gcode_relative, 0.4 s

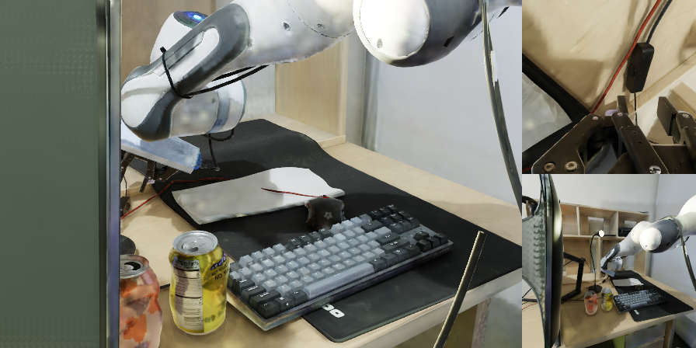R 836 295 54, 47 18 -86, 41 82 39, 37. Camera -197 609 484, 81 -45 -37, -48 -87 0

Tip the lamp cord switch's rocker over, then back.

G91 G1 X2.7 Y7.5 Z-12.7 A0.0 B0.0 C0.0 S37.6
